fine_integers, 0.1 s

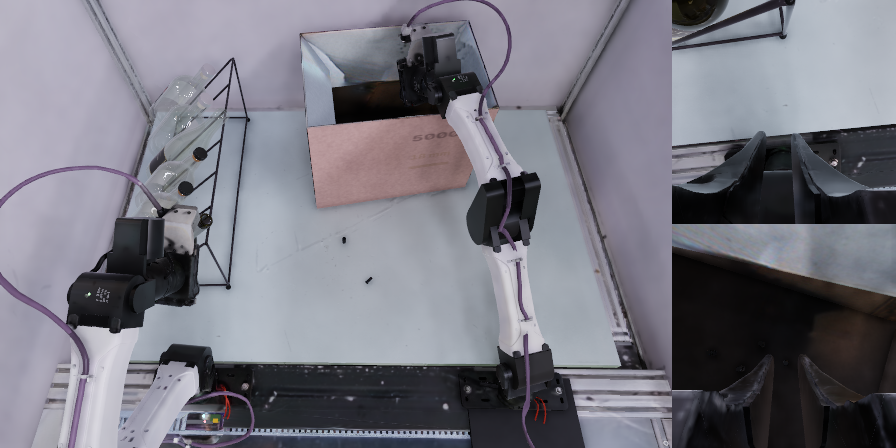R 630 -119 185, 77 32 -56, 38 -92 -1, 19. L 131 295 206, 56 -6 -83, -12 -99 0, 19. Camera -183 9 954, 51 3 -86, 2 -100 -3
63023,-11914,18482,-25649,-5068,-13699,1920,13103,29457,20632,29667,-1773,9118,1934

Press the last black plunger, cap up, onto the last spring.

62035,-11844,20390,-25476,-5392,-13611,1966,13075,29459,20643,29663,-1772,9129,2010
